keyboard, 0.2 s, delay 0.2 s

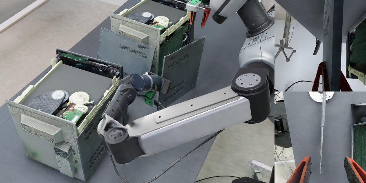R 237 656 1107, -15 94 -29, -78 7 62, 41. L 114 811 936, 57 51 64, -77 6 64, 4. Camera 1015, 0 68 73, 100 0 0

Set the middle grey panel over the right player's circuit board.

R> d7 f6 w8 j1 L> d1 f2 w1 i1 x4
